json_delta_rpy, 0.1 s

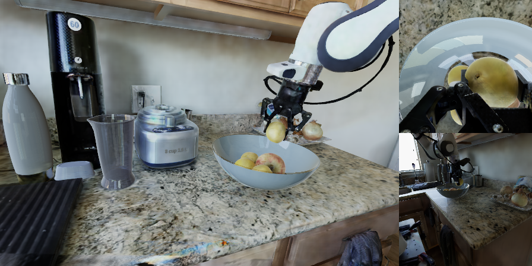R 525 204 134, 22 5 -97, -80 -55 -21, 55. Camera 79 658 307, 87 -38 -30, -39 -92 6

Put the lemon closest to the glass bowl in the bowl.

{"arm": {"position": {"x": 1.4, "y": 0.5, "z": -12.6}, "rotation": {"roll": 0.0, "pitch": 1.2, "yaw": -0.1}, "grip": 0.17}}
